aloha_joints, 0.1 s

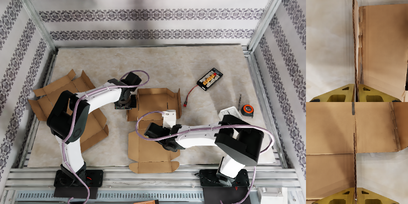R joints 64 93 41 -19 39 57, 224 -81 41, 68 -5 -73, -2 -100 5, 0. L joints -30 108 71 -42 -10 -33, 335 121 44, 26 5 -96, 2 -100 -4, 1. Camera -179 -23 966, 50 1 -87, 0 -100 -2
[-0.528, 1.888, 1.244, -0.725, -0.167, -0.574, 0.01, 1.113, 1.630, 0.720, -0.336, 0.685, 0.999, 0.00]

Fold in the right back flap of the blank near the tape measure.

[-0.531, 1.885, 1.241, -0.736, -0.170, -0.549, 0.00, 1.113, 1.630, 0.720, -0.335, 0.682, 1.000, 0.00]
